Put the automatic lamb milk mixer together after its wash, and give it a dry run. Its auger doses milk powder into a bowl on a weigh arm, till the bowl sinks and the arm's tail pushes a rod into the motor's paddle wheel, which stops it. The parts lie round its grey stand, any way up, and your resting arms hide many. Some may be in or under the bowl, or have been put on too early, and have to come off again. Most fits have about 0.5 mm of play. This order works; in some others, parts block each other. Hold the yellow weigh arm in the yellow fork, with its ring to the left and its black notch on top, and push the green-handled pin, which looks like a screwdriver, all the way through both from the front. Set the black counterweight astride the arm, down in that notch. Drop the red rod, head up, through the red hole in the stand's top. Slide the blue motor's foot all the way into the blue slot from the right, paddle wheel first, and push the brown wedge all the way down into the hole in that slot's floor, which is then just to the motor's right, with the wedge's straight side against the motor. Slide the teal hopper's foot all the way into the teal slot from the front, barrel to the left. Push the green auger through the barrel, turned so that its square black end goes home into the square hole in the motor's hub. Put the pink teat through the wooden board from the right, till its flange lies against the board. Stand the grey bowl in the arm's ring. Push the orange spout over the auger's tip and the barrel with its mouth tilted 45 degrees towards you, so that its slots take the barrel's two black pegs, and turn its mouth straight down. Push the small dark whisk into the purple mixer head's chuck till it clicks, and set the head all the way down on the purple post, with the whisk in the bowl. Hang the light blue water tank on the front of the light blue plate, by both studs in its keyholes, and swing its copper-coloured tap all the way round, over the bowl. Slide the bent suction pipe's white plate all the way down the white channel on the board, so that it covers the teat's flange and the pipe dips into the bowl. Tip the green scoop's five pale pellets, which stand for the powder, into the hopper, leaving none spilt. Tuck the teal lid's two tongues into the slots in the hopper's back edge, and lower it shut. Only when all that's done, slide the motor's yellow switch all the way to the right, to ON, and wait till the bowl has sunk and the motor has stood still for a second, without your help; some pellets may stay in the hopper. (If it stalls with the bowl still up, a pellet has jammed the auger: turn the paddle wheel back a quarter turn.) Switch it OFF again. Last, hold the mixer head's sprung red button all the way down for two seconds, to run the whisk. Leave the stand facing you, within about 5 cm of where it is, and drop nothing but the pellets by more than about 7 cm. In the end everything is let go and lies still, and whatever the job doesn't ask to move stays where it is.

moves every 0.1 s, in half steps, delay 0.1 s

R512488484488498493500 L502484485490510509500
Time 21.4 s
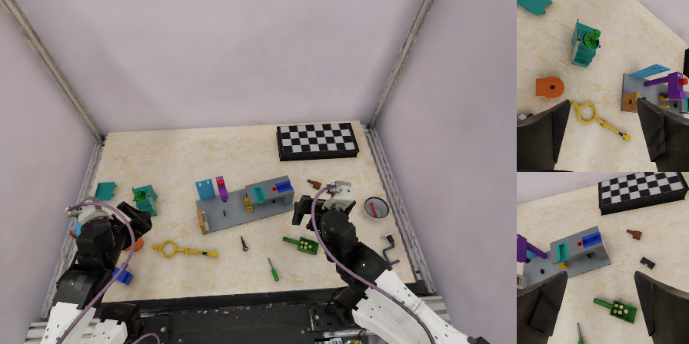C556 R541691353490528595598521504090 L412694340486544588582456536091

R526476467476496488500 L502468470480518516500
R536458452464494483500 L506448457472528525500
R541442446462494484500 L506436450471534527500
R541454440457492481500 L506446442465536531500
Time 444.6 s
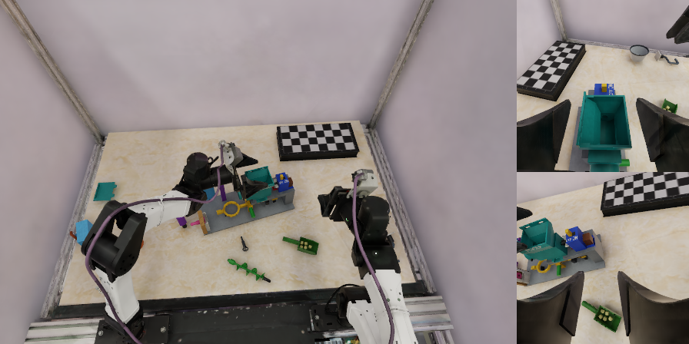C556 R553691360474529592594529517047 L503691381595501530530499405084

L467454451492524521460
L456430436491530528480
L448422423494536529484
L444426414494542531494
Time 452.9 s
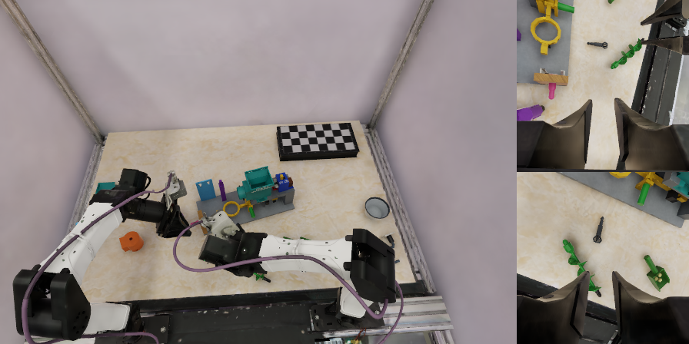C556 R490717328486578560576470557032 L450703340583555512536465414032

R478532467487486456500 L477448528513460482500
R468534468483482451500 L469448530513454482500
R469542465480480447500 L463444532515450481500
R492546471479478442500 L463444536516448483500
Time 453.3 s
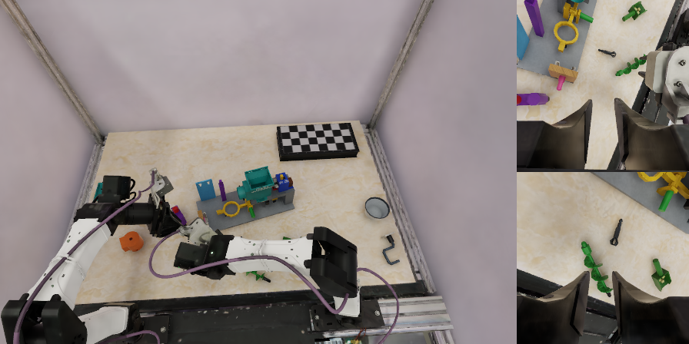C556 R480721325494583555568462563032 L446698342582550529550463422032

R506542479478476440500 L459450537516446483500
R520540490478476440500 L455456540514444485500
R530538497478474438500 L454458541517444487500
R537524499483480451500 L450460544518442489500
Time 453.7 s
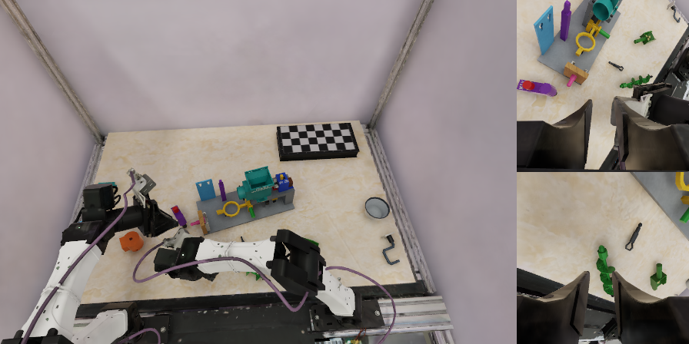C556 R474729324507588548553456573032 L440693343575543550565461435032

R541508498489486464500 L448460544518442489500
R541494498493492475500 L446462543518440489500
R534486501496496480500 L444462544519440488500
R530486502497498484500 L443466542519438488500
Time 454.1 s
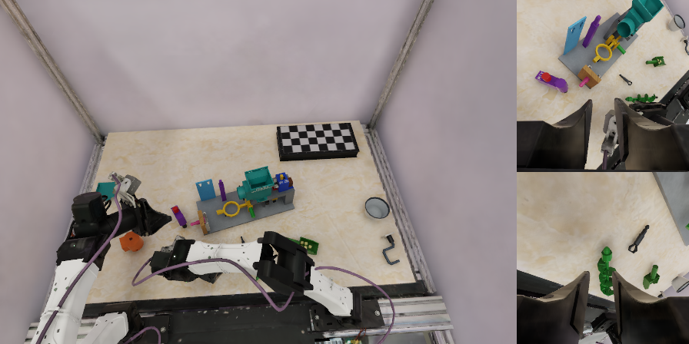C556 R475733323514589544542454578032 L435692345562539568578458453032

R528488502497498484500 L441466542519438488500
R524490503499498488500 L441466542519440488500
R520494503499500490500 L445466541520446490500
R513496500498500494500 L451466537521452492500
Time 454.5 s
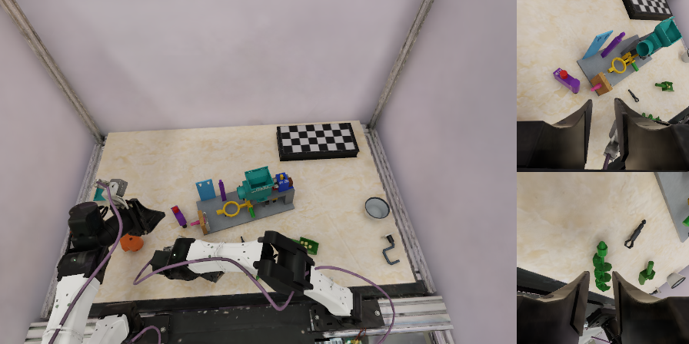C556 R478731323518588543539453579032 L428692347544536582585455474032

R506498500 L458466535521458494500
L461466532522462496500
L465464529524466495500
L469464528524468495500
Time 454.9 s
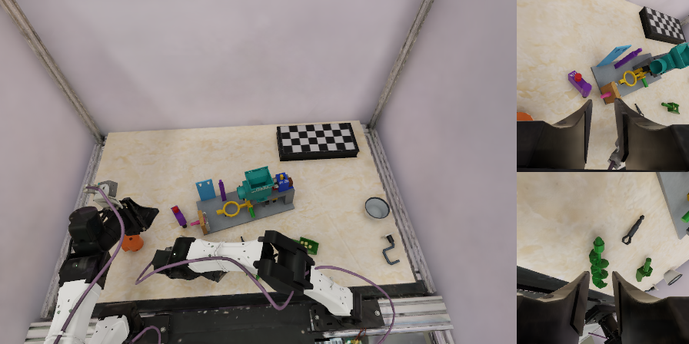C556 R479731323520588543538453580032 L423693349529535589588453490032

L472464525524472497500
L480460523522480498500
L485460521523486500500
L489458520521490500500
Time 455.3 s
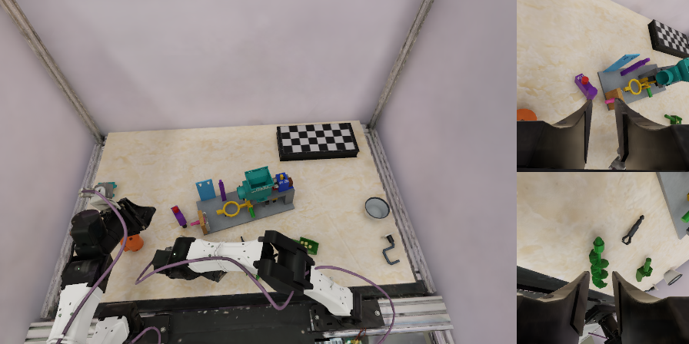C556 R479731323520588543538453579032 L420693350520534592587451499032

L493460519521494500500
L495460518521496500500
L495460518521496502500
L496462516520496503500
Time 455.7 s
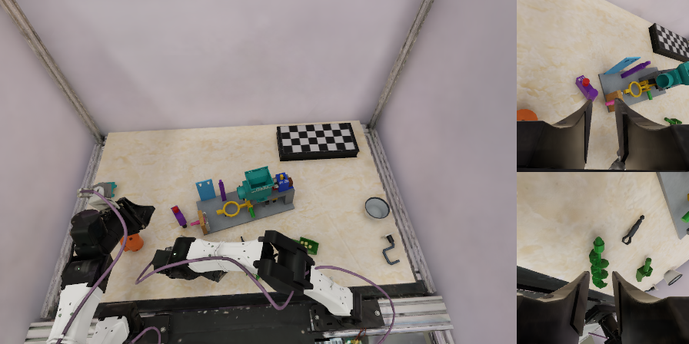C556 R479731323520588543538453580032 L420693351519533592587451500032

L498468513517498501500
L498476509513498500500
L498484507508498500500
L497492503
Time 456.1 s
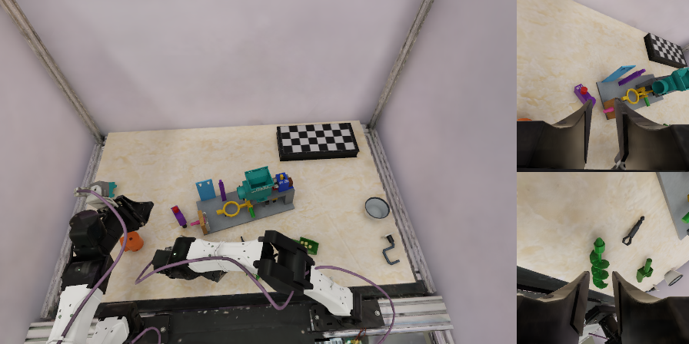C556 R479731323520588543538453580032 L420689352518527595587452497032

hold
hold
hold
L499504498
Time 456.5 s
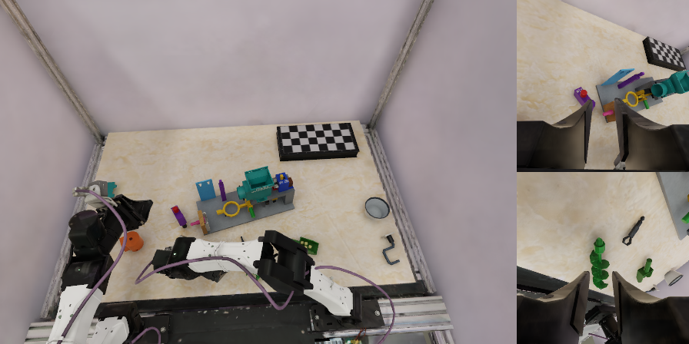C556 R479731323520588543538453580032 L419688353517525595588452497032

hold
hold
L500504500
L500504500
L500504500
L500504500
L500504500
L500504500
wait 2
R502516508
R505530515
R506532515
R511538516
R508536512
R507536510
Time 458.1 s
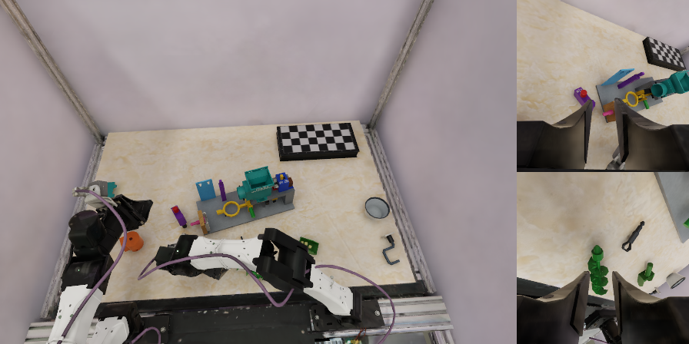C556 R479734326519589542540453579032 L419688353517525595588452497032

R509534508
R510534507500498494500
R512534507500498494500
R512532505500498494500
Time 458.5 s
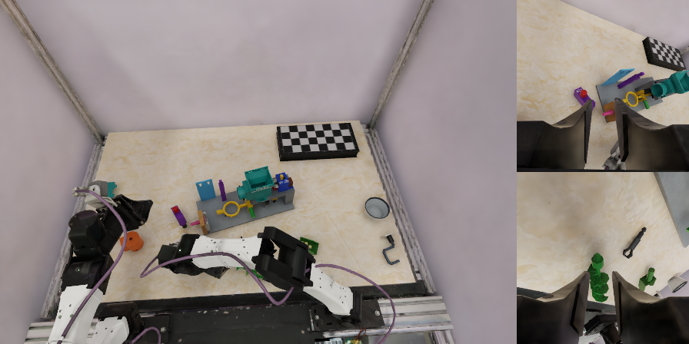C556 R479736327518589543540454579032 L419688353517525595588452497032

R514534506500498492500
R514536506500498492500
R514532506500498492500
R515530502500498492500
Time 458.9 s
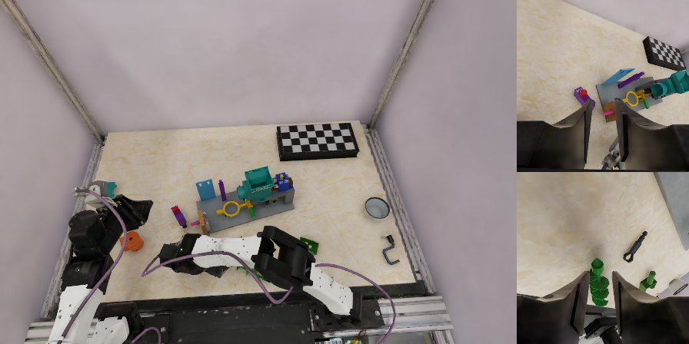C556 R479738328517589543540454579032 L419688353517525595587452497032

R515524500500498492500
R512522499500498492500
R512520499500498492500
R514520498500498492500
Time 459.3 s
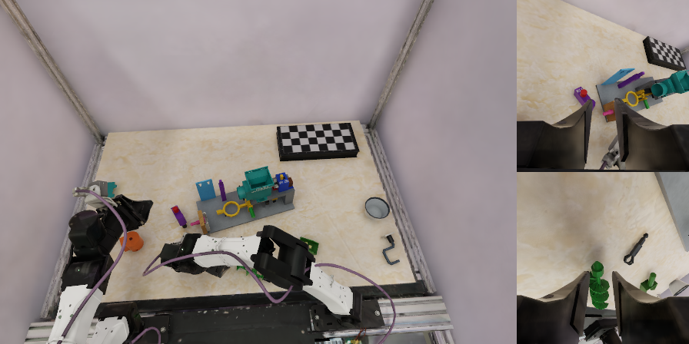C556 R479739329517589543540454579032 L419688353517525595587452497032

R514518498500498492500
R510512499500498494500
R502504501
hold
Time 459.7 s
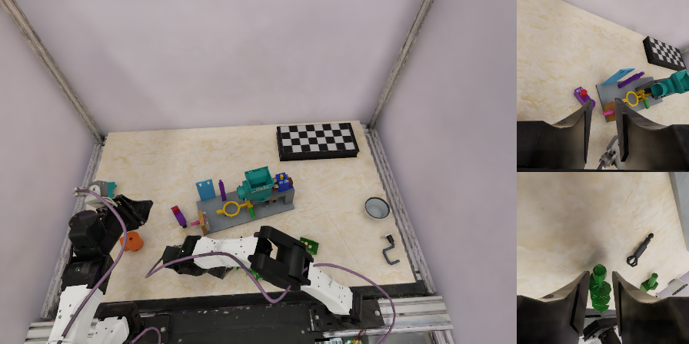C556 R481742328520589542538453580032 L419688353517525595587452497032

hold
R499496502
R499496502
R499496502
R499496502
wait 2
R498498501502502501468
R498498501501500502468
